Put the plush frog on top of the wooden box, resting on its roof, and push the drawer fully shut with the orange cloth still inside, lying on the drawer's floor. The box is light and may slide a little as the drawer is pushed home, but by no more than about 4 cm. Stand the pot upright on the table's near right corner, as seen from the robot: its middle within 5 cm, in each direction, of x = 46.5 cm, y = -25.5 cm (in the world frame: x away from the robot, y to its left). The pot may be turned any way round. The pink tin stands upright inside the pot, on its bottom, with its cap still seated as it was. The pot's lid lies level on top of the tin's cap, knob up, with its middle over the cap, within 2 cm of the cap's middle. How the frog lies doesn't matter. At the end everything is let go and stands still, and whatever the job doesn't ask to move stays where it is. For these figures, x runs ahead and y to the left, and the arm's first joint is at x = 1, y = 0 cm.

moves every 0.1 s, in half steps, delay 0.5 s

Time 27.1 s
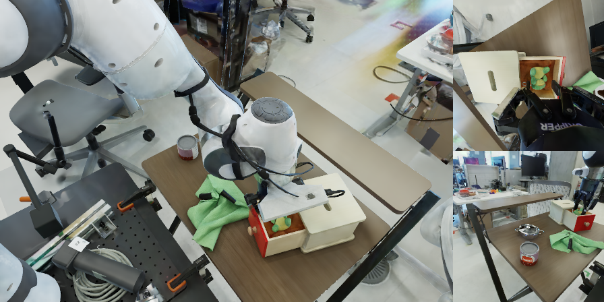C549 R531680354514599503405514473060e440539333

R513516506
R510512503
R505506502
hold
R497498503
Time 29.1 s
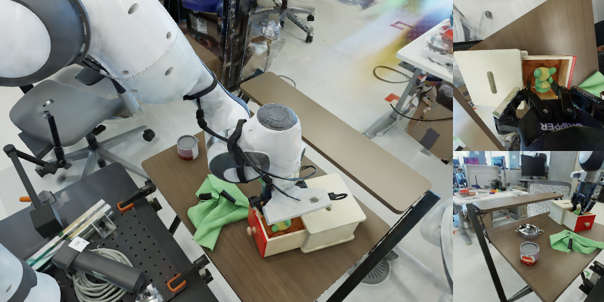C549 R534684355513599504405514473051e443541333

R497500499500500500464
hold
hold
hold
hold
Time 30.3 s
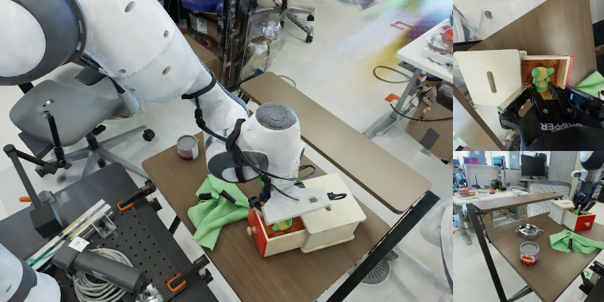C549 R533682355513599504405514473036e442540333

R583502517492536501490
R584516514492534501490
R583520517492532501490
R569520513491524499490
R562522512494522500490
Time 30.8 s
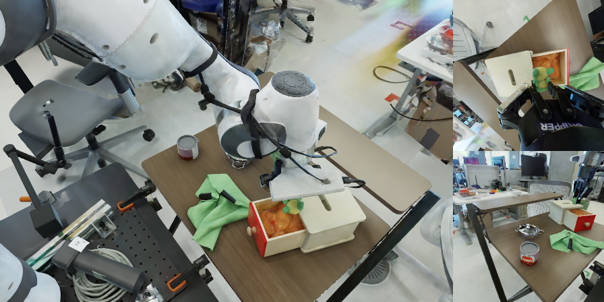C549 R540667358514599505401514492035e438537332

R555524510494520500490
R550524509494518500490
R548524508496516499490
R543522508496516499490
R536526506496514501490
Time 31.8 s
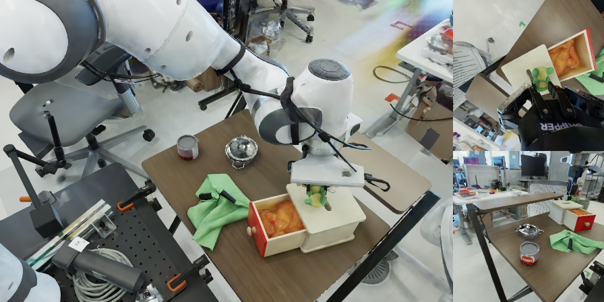C549 R556668362514599499402514517035e445547339

R518514502
R518514502
R518514502
R515514501
R511512502
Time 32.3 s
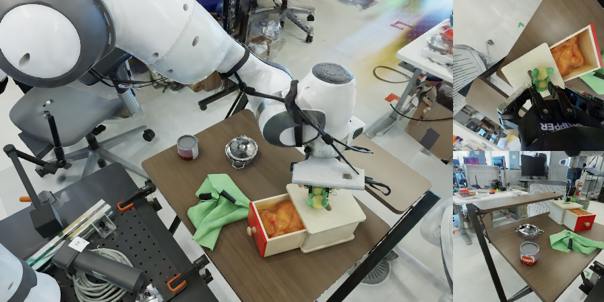C549 R557670362514599498403514520035e447550340

R507508502
R501502504
hold
R496496501
R496496499
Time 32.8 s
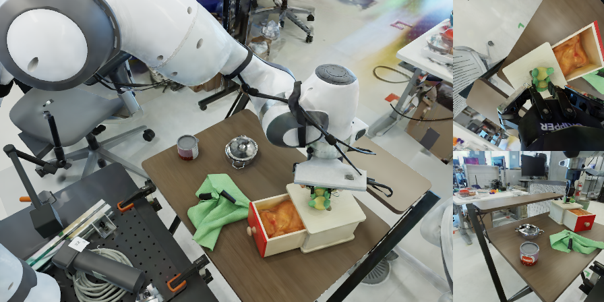C549 R559671362513599497403514522035e448551341

R496496499
R496496499
R496496499
R496496499
R496496499
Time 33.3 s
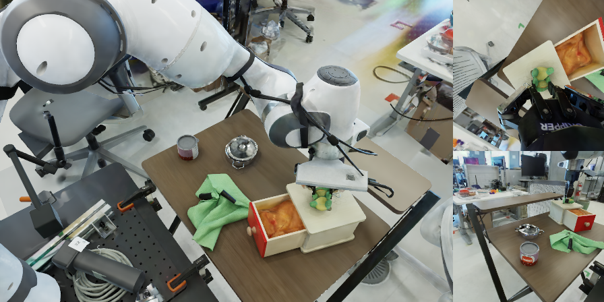C549 R560672363513599497404514522035e449553341

R496496499
R496496499500500500521
R495496498500500500521
R495496498500500500521
R495498498500500500514
R495470498
R495442498
R487422494500508506500
R478412487501518515500
R474432482501520515500
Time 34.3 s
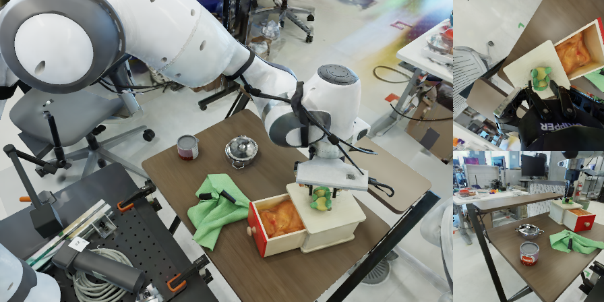C549 R560671363513599497404514523054e448552341

R477458483500518511500
R482482485497514510500
R484498485496512508500
R484502487496512508500
R486500486498512505500
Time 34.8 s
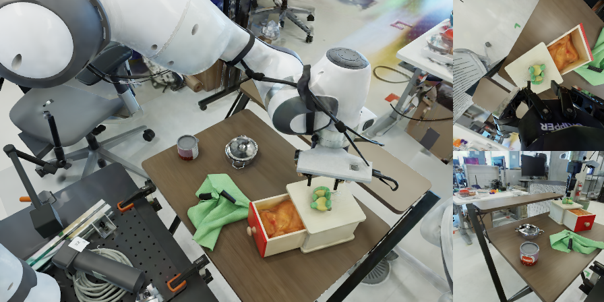C549 R557661363509600500404508528056e446548338

R489496487498510505500
R494496489499508503500
R497498491
R499500492
R500502494
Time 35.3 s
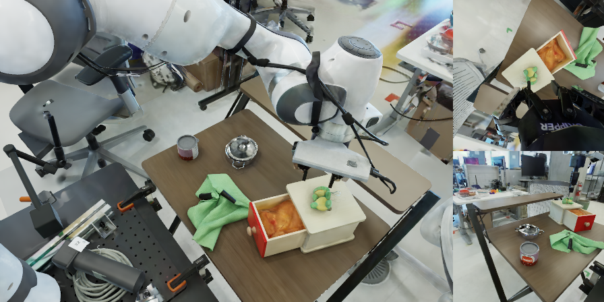C549 R553657361502600500406501535056e445545336

R500502494
R500502494
R499502496
hold
hold
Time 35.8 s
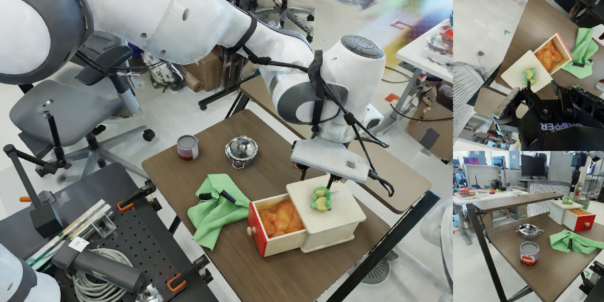C549 R552656361500600501408500538056e444544335

hold
hold
hold
hold
hold
hold
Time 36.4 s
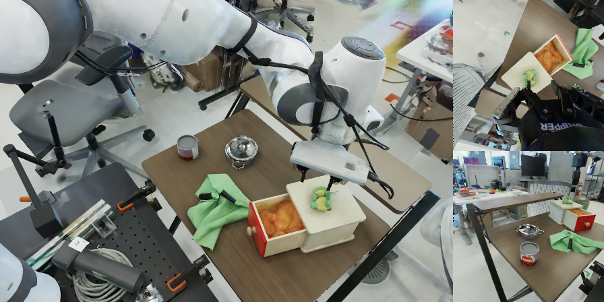C549 R552656360500600500408500539056e444544335

R475504490500512500460
R446506481500524500460
R442504481500524500460
R429506479501528497463
R421508476501532497473
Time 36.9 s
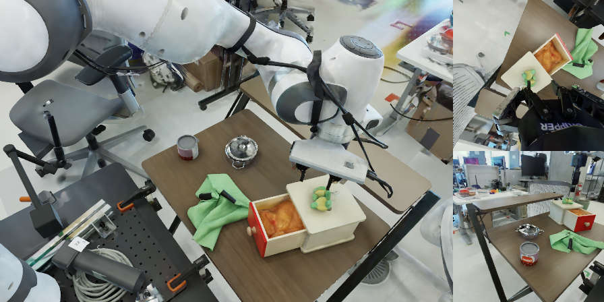C549 R552656360500600500408500539056e444544336

R423510475501530496484
R418516473501532496494
R415520471501534496500
R422520473501532496500
R422526473501532496500
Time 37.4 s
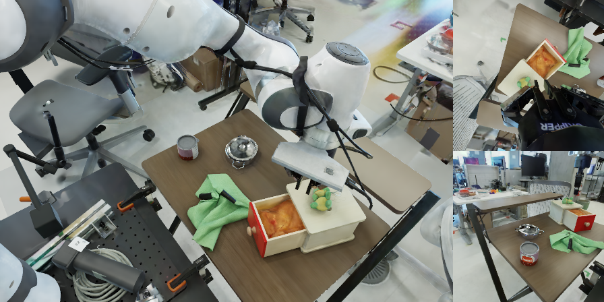C549 R544658357498600499414499552017e440540335

R422532473501534496495
R432530476499530496514
R432538476499532496500
R434542477501534496500
R442540481500532494492
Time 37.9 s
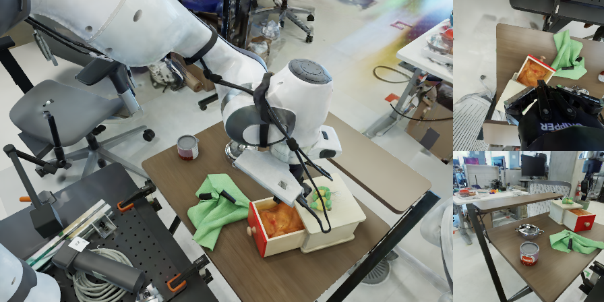C549 R529663353498600500428499570005e432534332

R445548484501534496487
R448554485502536495489
R455552489502532495500
R466564489500530494500
R476578492498528494500
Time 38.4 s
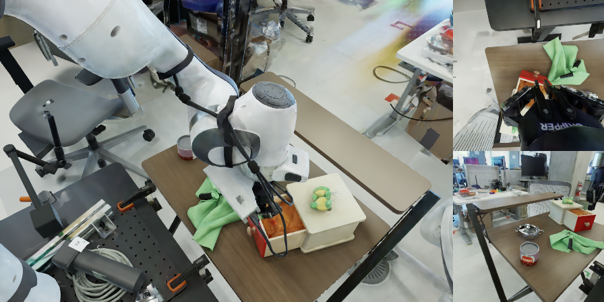C549 R515671348498600499445500584018e428531330

R487578494498524494494
R519576499497516497514
R551566505497508497500
R582546515
R602530522500500494493
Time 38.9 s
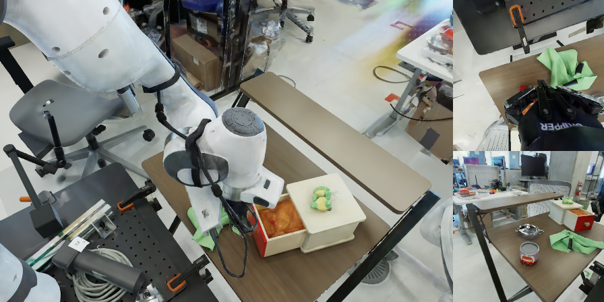C549 R504681345498600501464499593005e428531332

R611520530503498490486
R610516532504498488489
R610516534505498485500
R608516533505496485500
R588516525503496486500
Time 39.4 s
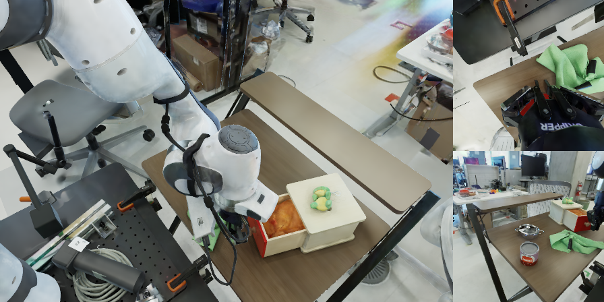C549 R506691345499600500473500596018e433537338

R580516522503494486494
R573516520502494489514
R569514520502494489500
R564514517502494489500
R552514513503496490493
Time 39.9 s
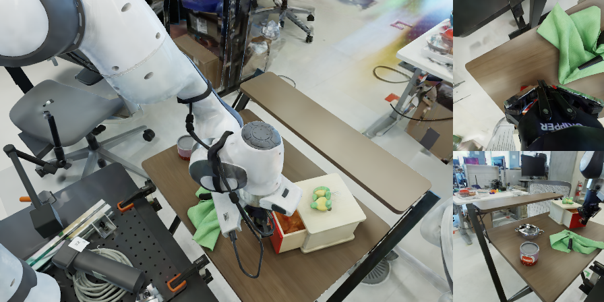C549 R522692350507600502475500597005e439543340

R546514511502496493486
R543514512502494493489
R543512514502494493500
R543512514502494493500
R543512512502494493500
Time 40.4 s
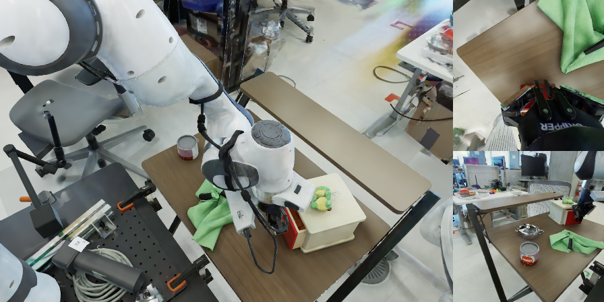C549 R531692352512599503475500597018e442547342

R542512510502494493494
R538512510502494495514
R531512508502496495500
R526512507501496497500
R524512506501494497493
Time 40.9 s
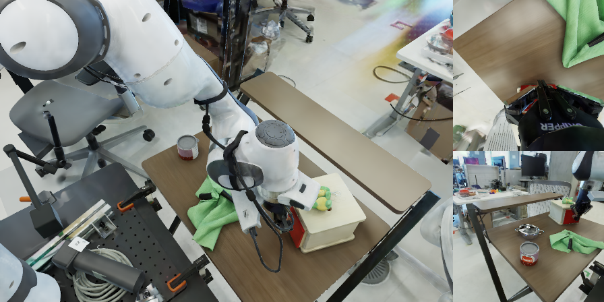C549 R534692353514599503475500597005e444548342

R521512505501494497486
R519512506501494497489
R518510504
R514508503
R510504503
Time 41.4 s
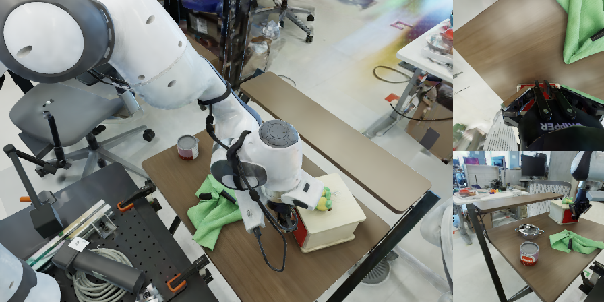C549 R537692354515599504475500597018e445549342

R507500502
R503498501
hold
hold
hold
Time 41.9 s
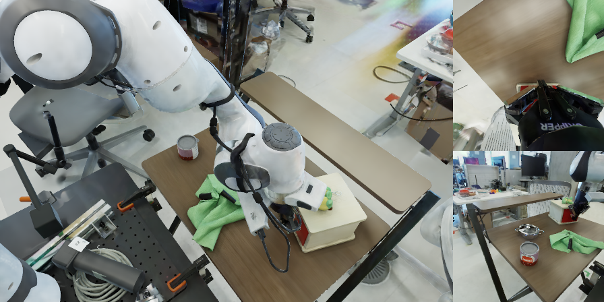C549 R539694354516599505473500596005e446551342

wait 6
R476476498500500500534
R452454498498498501534
R445442524497492503531
R439438548496488508521
R440440569497486510512
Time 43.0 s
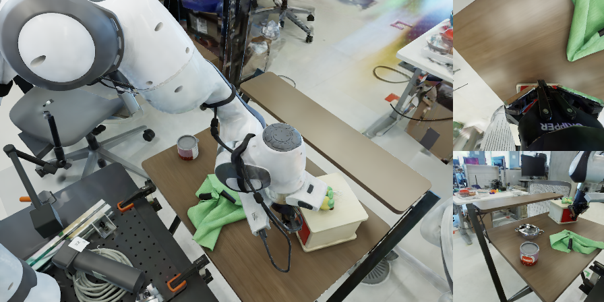C549 R540694355517599505472500596005e446551342

R448460549495492510500
R450474548493494511500
R450484550492492514500
R449488563492490514500
R461490550493494511500
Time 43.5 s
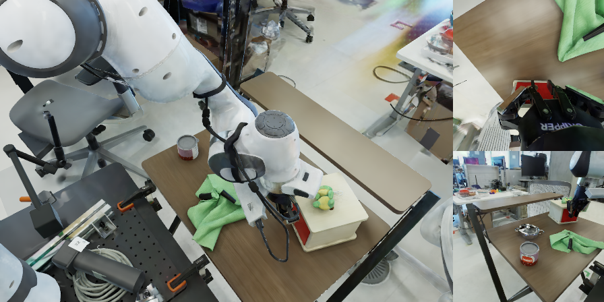C549 R537687360518598506468500595039e442547342

R465490555493494511500
R464492560491492512500
R464494571491490512500
R471498555491494510500
R473502559491492510500
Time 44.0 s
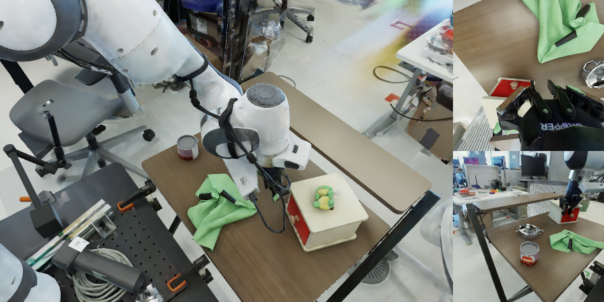C549 R530683373514599506461500592040e436544345

R471508562489492510500
R469512573489490510500
R476512556488494509500
R475514560488492509500
R474514563488492509500
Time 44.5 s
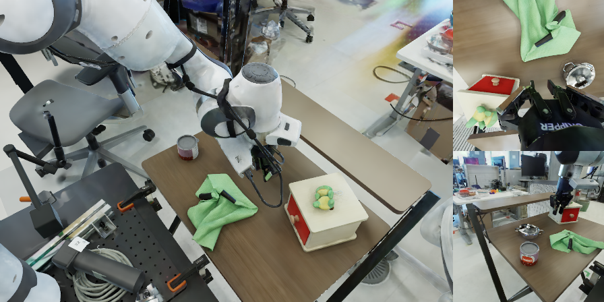C549 R525680387511599507454499589040e433544348

R472512574488490509500
R478512555488494507500
R478514555488494507500
R481514552488494507500
R480514550488494507500
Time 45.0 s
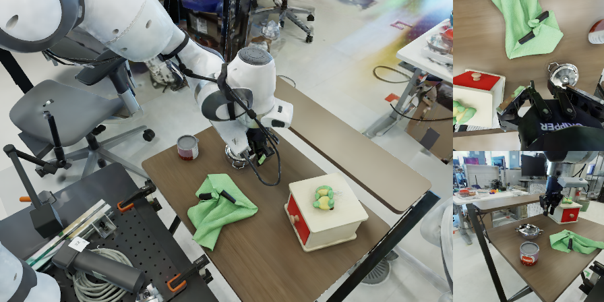C549 R521680400507600506448498585040e432547351

R482514545488494507500
R485514535487496505500
R488518526487498505500
R489520517487500505500
R491522512489500504500
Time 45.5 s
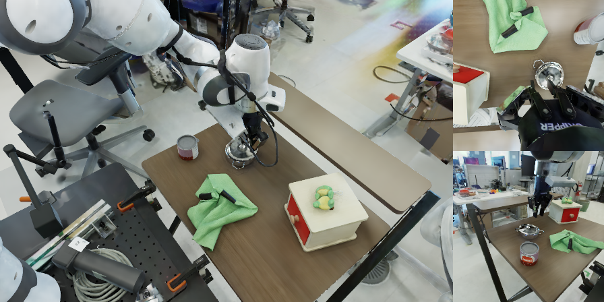C549 R516680413504600506442497582040e431550355

R492522507488500502500
R489520506488500502500
R489520506489500504500
R489518506489500504500
R492516501489502504500
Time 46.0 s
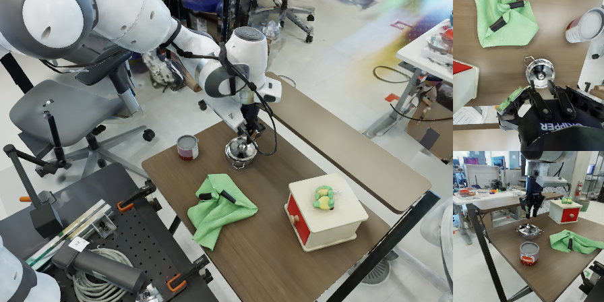C549 R514681421502600505439497579040e432554358

R492514496488502502500
R493512492488504502500
R494510489488504502500
R492508490488504502500
R492508490490502502500
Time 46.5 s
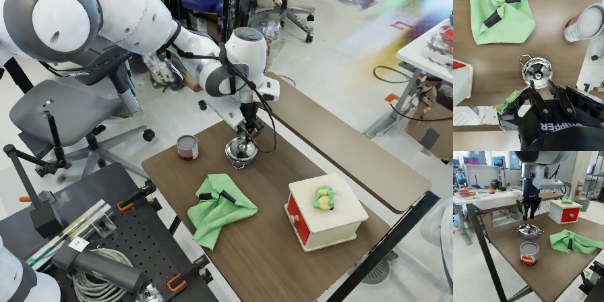C549 R514683424501600505438497578040e432556359

R495506491492502501500
R498506494494502500500
R501502496
hold
hold
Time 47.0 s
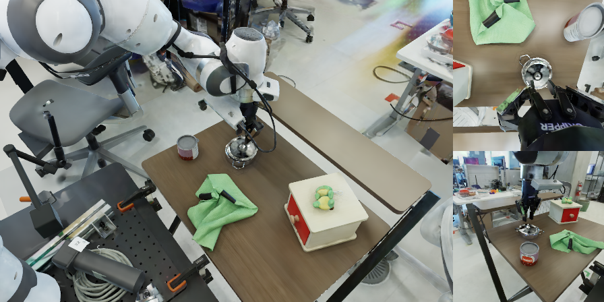C549 R513684424500600503438498578040e432558360

hold
hold
hold
hold
R498516501
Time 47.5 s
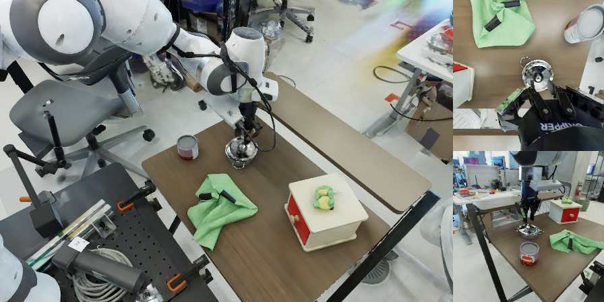C549 R513685423500600499439500579040e432559361

R499528503
R499536503
R500538506
R502534510
R502528512
R503526514506500500500
R505518515508500499500
R505520515508500499500
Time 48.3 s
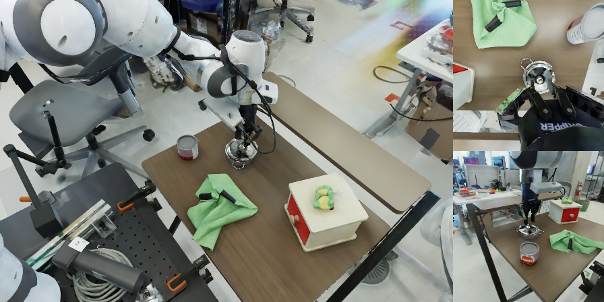C549 R513688422500600498439502579040e432560362

R507520514508502499500
R507518514508502499500
R507514514508502499500
R507510514510502498500
R505508515510502498500
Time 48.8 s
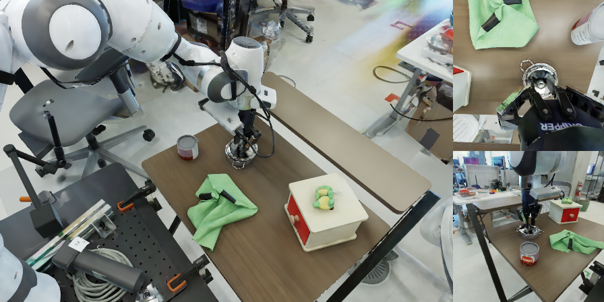C549 R512692422499600496438503578040e433563363

R505506515510502498500
R505506513509502501500
R503506509506502500500
R504504505
hold
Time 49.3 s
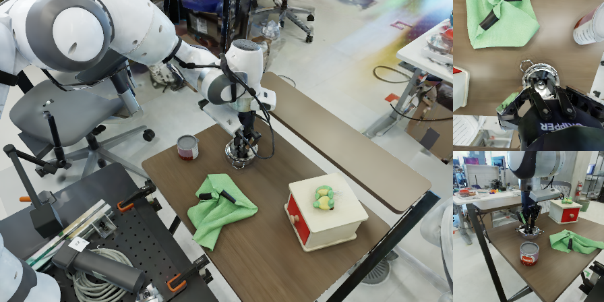C549 R512694422500600496438503578040e433564364

hold
hold
hold
hold
hold
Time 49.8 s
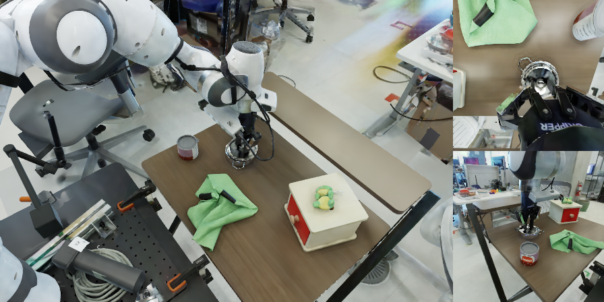C549 R513694423500600499439501579040e434564363

R499498498500498500460
R499498498500500500460
R499498498500500500463
R499500498500500500473
R499500498500500500482
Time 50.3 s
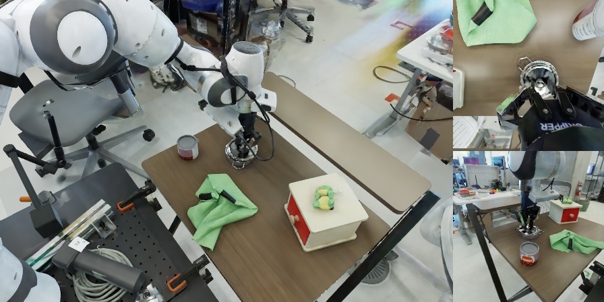C549 R513695424500600499439501579040e434564363

R499500498500500500482
R499500498500500500482
hold
hold
hold
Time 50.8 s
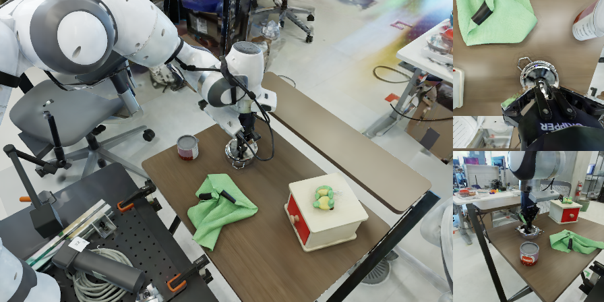C549 R513694424500600500439500579017e434564363

hold
R502470487
R502440476
R504430447
R502430423
R495440404
R493456394
R492468390
R494476389
R494480389
R494482391
R494482396
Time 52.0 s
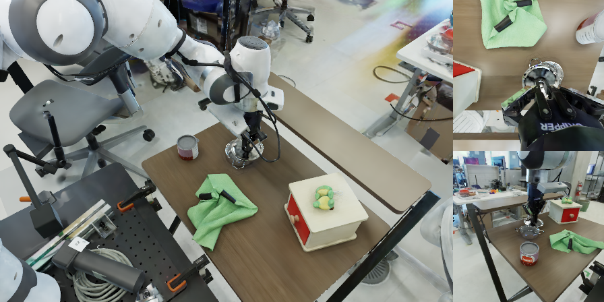C549 R516686415501600500439500579017e434557359

R494484396
R495484398
R496486397
R497490399
R497492399
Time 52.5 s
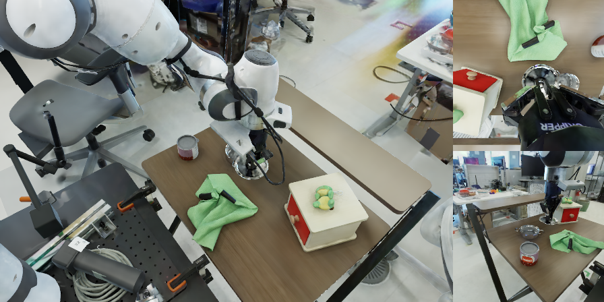C549 R519684396500600500439501579017e434549352

R498494401
R498502403
R497506405
R497512411
R498522424
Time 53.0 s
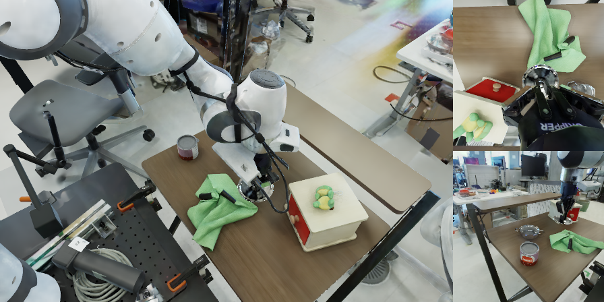C549 R520685377500600499439501579017e436544345

R497530439
R496532455
R499528473
R499530485
R501532496
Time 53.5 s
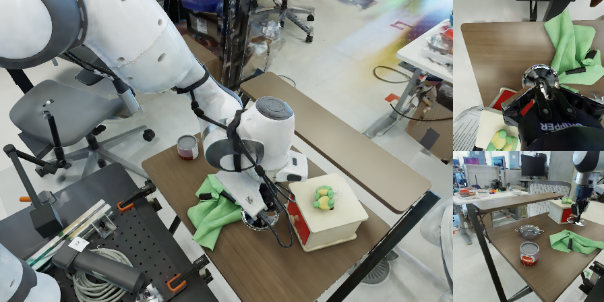C549 R522688358500600498439502579017e439543340

R500532500
R502530499
R504526501
R505518502
R508516504
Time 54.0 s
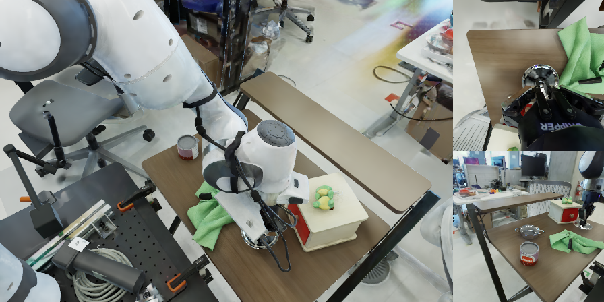C549 R522693349500600499439501579017e443544337

R508516505
R509518507
R509518507
R511514507
R511508507
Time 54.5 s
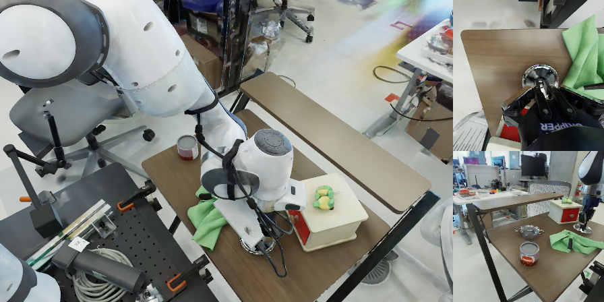C549 R521698348500600499439501579017e445546338

R511504507
R509502507
R509502507
R508502505
R506504504
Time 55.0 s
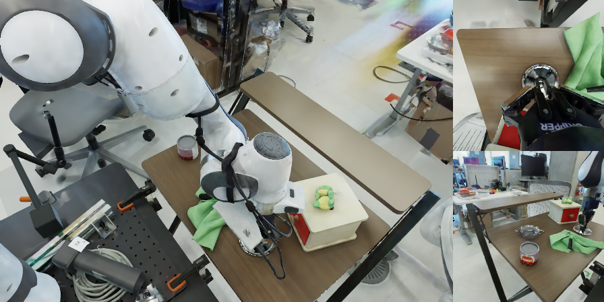C549 R521700348500600499439501579017e446548338

R503502501
hold
hold
hold
hold
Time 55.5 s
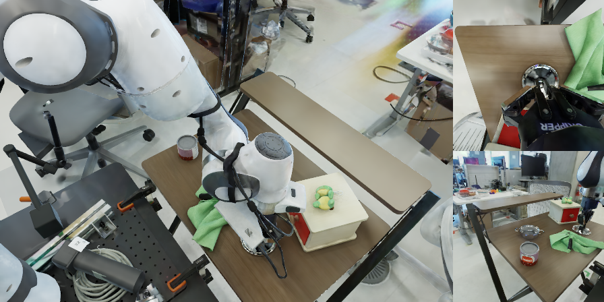C549 R522700349500600500439500579017e447548338

R498498501500500500521
R498498501500500500521
R498496501500500500521
R498496501500500500512
R496464508
R495432517
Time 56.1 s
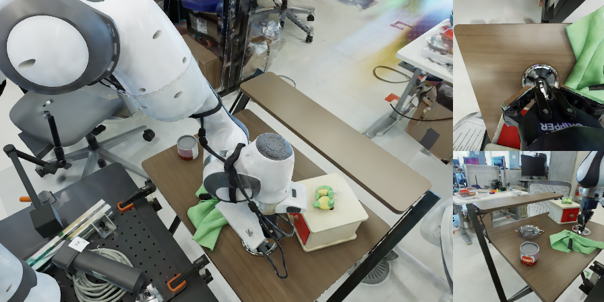C549 R522701349500600500439500579017e447549338

R487418541
R475416560
R465426573498500505500
R458444577496500506500
R458460577496500506500
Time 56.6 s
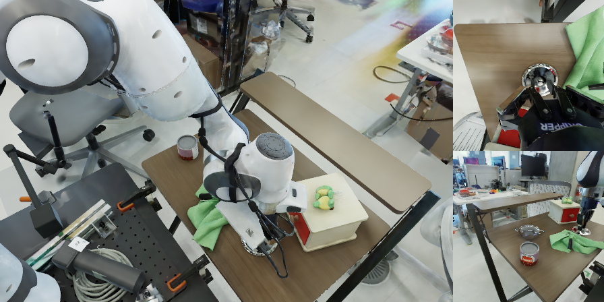C549 R523700350501600500438501579038e446548338

R462470578495500504500
R467478578495502504500
R470482581493502505500
R473484582493502505500
R475490584493502505500
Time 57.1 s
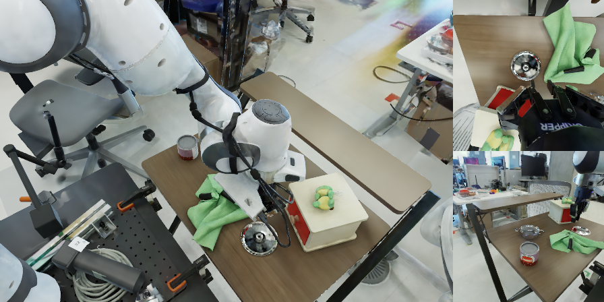C549 R521688363502600502437500577038e439543339

R478496585492502503500
R478504585492502503500
R478508587492502503500
R478508587491500503500
R480508586491500503500
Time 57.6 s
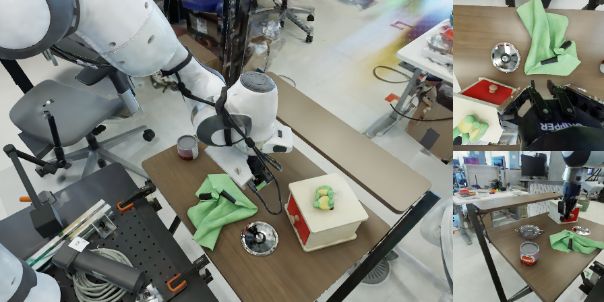C549 R516684381501600503436499577038e435542343

R483508587490500502500
R483508587492502501500
R483508587492502501500
R484508585490502502500
R487510575490502502500
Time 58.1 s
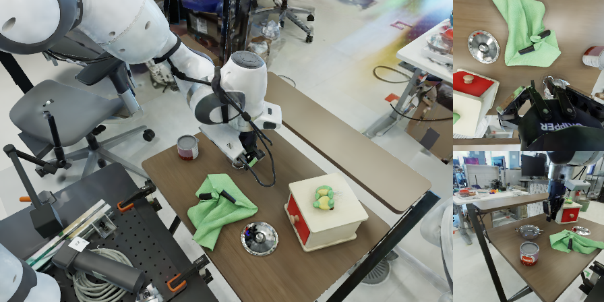C549 R511683399501600504435498576038e432545349

R489510564490502502500
R493510550491502499500
R496510536491502499500
R497512527489502500500
R496514518490502502500
